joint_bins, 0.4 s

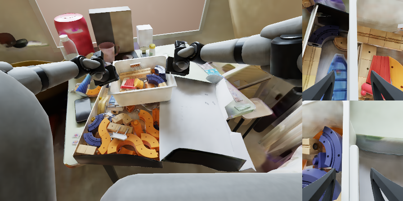R joints -75 9 -88 -48 122 15 16, 675 -45 189, 64 21 -74, 7 -97 -22, 49. L joints -55 42 -60 -68 103 22 9, 653 239 159, 66 -23 -71, 7 -93 36, 49. Torso joints 709. Base. Camera 63 62 608, 70 -1 -71, -1 -100 1

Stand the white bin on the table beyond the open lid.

128 126 129 131 127 131 125 0 123 125 121 134 129 129 125 0 128 128 128 128
